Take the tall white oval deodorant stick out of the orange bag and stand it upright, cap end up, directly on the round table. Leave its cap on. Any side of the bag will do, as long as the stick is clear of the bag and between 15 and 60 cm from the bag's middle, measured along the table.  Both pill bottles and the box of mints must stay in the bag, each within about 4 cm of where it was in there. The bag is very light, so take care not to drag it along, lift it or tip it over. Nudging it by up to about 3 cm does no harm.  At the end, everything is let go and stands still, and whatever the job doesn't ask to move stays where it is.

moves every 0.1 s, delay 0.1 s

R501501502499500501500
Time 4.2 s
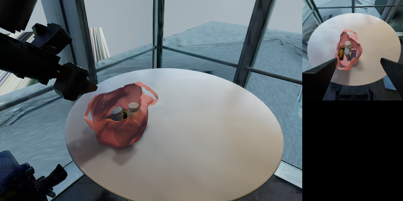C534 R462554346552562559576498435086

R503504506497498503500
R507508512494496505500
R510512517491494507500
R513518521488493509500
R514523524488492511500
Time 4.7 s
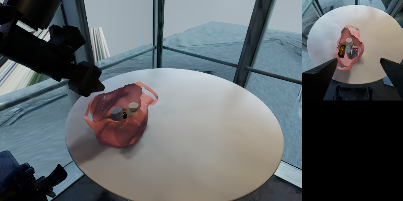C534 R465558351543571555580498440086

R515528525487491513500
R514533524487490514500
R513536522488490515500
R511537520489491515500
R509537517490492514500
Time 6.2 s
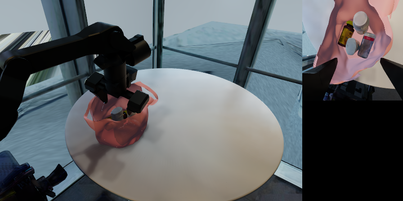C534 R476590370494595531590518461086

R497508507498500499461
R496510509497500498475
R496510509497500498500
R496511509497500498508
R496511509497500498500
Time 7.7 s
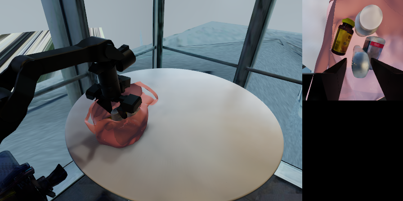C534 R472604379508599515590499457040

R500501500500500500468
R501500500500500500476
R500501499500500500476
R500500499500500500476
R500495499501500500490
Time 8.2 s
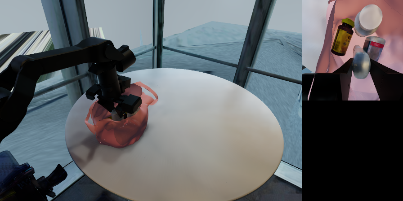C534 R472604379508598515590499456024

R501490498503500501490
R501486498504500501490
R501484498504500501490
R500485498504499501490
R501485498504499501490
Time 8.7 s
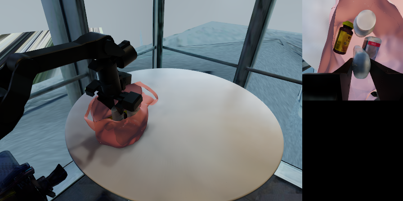C534 R473599378507598519590503456024

R501486497504500501490
R500486498504500501490
R500491499
R500496500
hold
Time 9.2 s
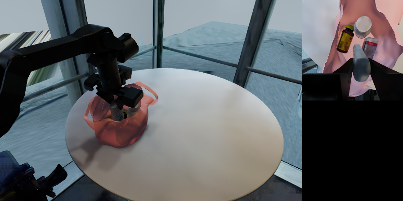C534 R473593377505597525590507456024

hold
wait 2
R500487496502501499490
R501455485507504496490
R500421470513507492490
R495404458517509489490
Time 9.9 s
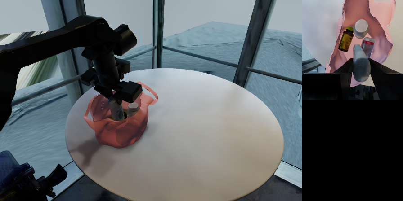C534 R473582373509595530589506454024

R489414457516508490490
R489444469511505494490
R494477486505502498490
R498496497
hold
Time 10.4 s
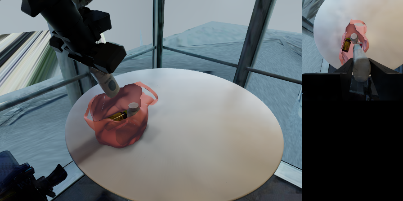C534 R470552358523586546585506447024

hold
hold
R513514496496505502490
R543549483488515508490
R571590460480526515490
R577614438476531520490
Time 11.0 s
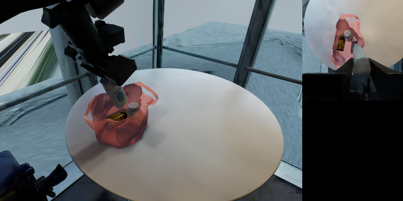C534 R481564354522591535577506436024

R560607430478529519490
R534573447485519513490
R512531476493508506490
R502505496
hold
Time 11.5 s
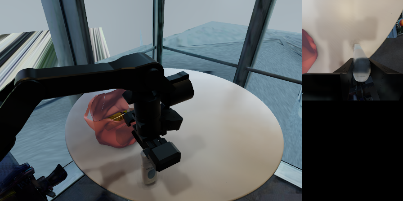C534 R502601330507600503550499413024

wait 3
R500502500
R500504500
R499505500
R499505500
R500504500
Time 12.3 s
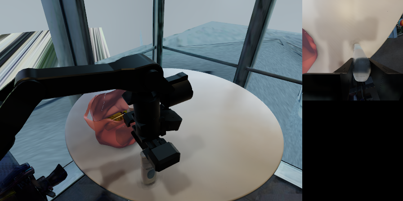C534 R501603331507600503550499413024

R500504500
R500504500
R499504500
R500504500
R500504500
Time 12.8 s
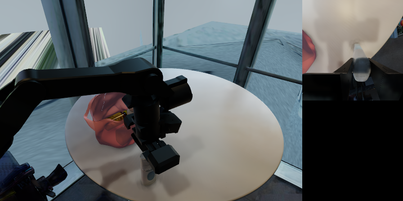C534 R501605331507600503550499413024

R500502500500500500535
R500502500500500500535
R500501500500500500532
R500501500500500500510
hold
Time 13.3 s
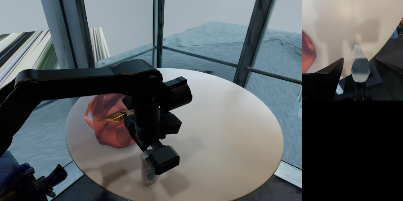C534 R502605331508600503550499413060

hold
hold
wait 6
R500485500501500498500
R499452499503500494500
R496426497505500490500
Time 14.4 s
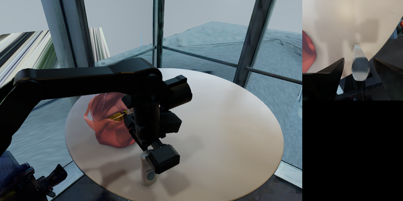C534 R502601331509599504550499413058

R494434496505500490500
R496469498503500495500
R499494500
hold
hold
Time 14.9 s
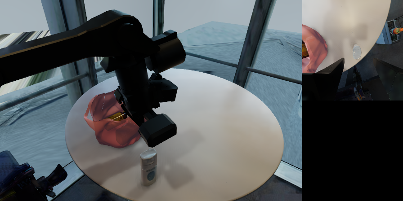C534 R500581330519598509550498413058

hold
hold
hold
hold
hold
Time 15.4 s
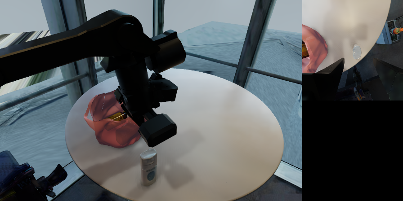C534 R500581330519598509550498413058

hold
hold
hold
hold
hold
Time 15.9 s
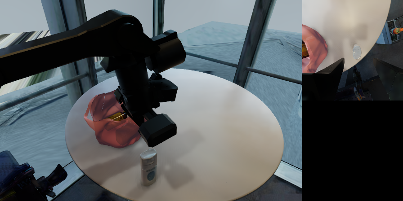C534 R500581330519598509550498413058

hold
hold
hold
hold
hold
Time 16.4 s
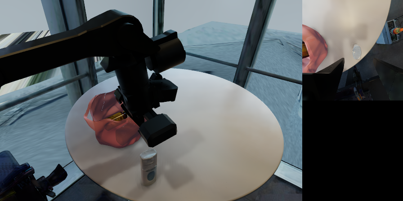C534 R500581330519598509550498413058

done
